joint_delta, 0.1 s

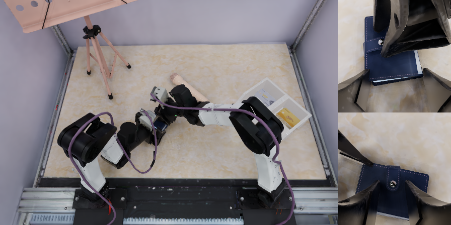R joints 44 117 68 13 -19 -15, 341 88 44, 31 77 -55, 93 -37 0, 39. L joints -31 103 13 72 9 3, 295 104 21, 73 -61 -32, -64 -77 1, 76. Camera -158 15 962, 48 3 -87, 1 -100 -3

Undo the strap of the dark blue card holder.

R500509497508502499499 L499499499501499500486
